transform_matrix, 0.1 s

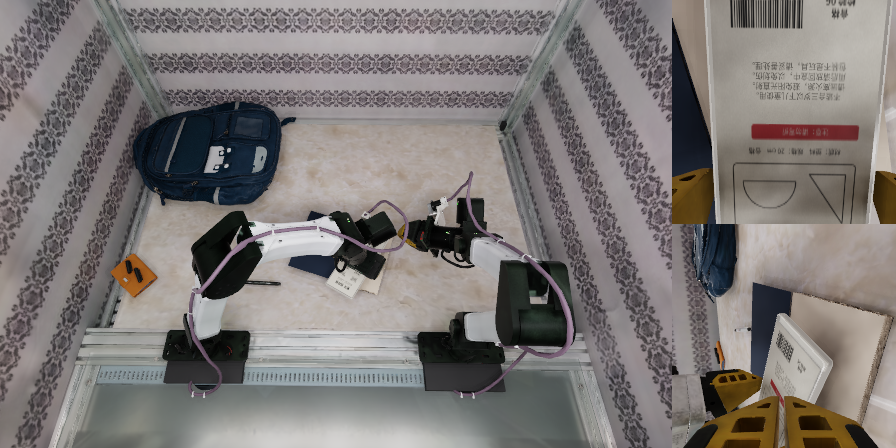R 265 -172 100, 36 80 -48, -7 -48 -87, 0. L 209 -61 59, 23 -15 -96, -51 -86 1, 78. Camera -193 -9 954, 49 1 -87, 1 -100 0
right matrix: 0.931 -0.074 0.357 0.265 -0.346 -0.483 0.804 -0.172 0.113 -0.872 -0.476 0.100; gripper: 0.000
left matrix: 0.828 -0.509 0.234 0.209 -0.487 -0.861 -0.148 -0.061 0.277 0.009 -0.961 0.059; gripper: 0.078

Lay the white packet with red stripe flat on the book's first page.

right matrix: 0.931 -0.074 0.357 0.265 -0.347 -0.483 0.804 -0.172 0.113 -0.873 -0.475 0.100
left matrix: 0.910 -0.282 0.304 0.242 -0.262 -0.959 -0.106 -0.077 0.322 0.017 -0.947 0.052; gripper: 0.072
